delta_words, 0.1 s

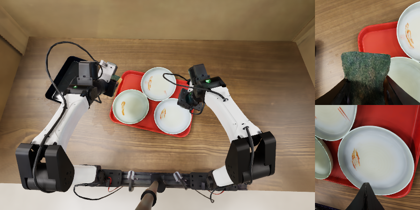R 101 753 263, -32 94 7, 91 33 -26, 0. L -208 722 359, 22 80 56, 93 0 -37, 40. Camera 874, -1 94 33, 100 1 0

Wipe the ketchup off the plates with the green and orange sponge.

L right 36 up 21 near 14 tipaway 2 cw 8 tipright 1 close 40
